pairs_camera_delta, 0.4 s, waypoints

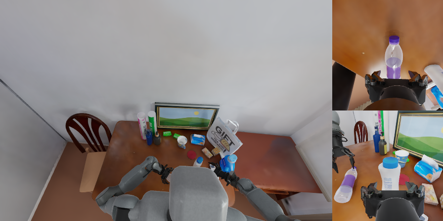R 326 460 1188, -65 -12 75, 66 -57 48, 88. L 49 560 1193, 51 65 56, 55 -75 37, 89. Camera 1366, 3 -63 -78

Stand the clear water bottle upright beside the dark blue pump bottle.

R: position x=+0 y=+1 z=+0 rotation rx=-0.1 ry=+0.1 rz=+0.1 grip=+1 | L: position x=+27 y=+33 z=+28 rotation rx=-0.2 ry=-0.1 rz=+0.3 grip=-8
